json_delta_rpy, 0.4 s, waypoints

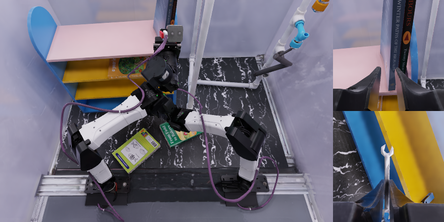R 333 129 173, 61 71 -34, 72 -32 61, 8. L 372 35 497, 97 5 23, 8 -99 -11, 24. Camera -181 18 963, 51 2 -86, 0 -100 -3

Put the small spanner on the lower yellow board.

{"right": {"position": {"x": 1.3, "y": 1.2, "z": 16.2}, "rotation": {"roll": 2.0, "pitch": -1.5, "yaw": 0.0}, "grip": 0.02}, "left": {"position": {"x": 0.1, "y": -0.2, "z": -0.2}, "grip": 0.25}}
